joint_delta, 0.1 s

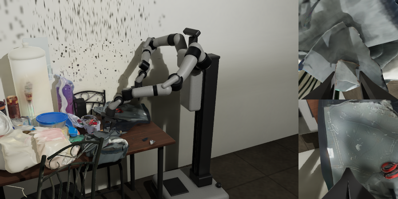R joints -66 58 -82 -127 22 66 -37, 322 -153 161, 0 0 -100, 98 -17 0, 0. L joints -45 21 -35 -62 -45 9 -68, 634 204 134, 27 2 -96, -95 16 -26, 33. Camera 911 1702 867, -32 -88 -34, -94 34 0

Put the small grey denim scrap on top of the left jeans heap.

L500500500500499500500514
